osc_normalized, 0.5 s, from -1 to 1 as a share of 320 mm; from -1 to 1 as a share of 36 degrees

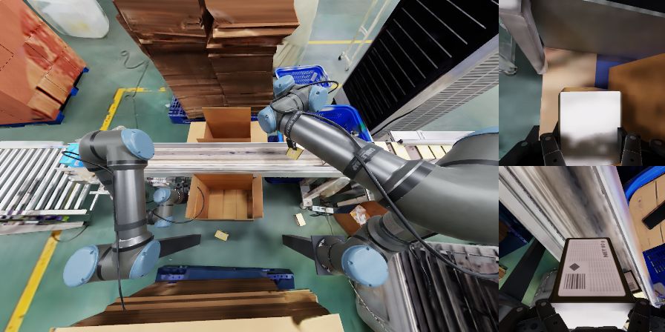R 512 -339 166, -23 -40 -88, 87 -50 0, 77. L 305 315 -234, 14 -18 -97, 9 -98 19, 65. Camera 118 -94 779, 40 1 -92, 0 -100 -1

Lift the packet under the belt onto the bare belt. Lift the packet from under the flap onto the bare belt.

[-0.004, 0.003, -0.001, 0.000, 0.000, 0.000, 0.15, -0.002, 0.015, 0.035, 0.038, 0.054, 0.003, 0.42]
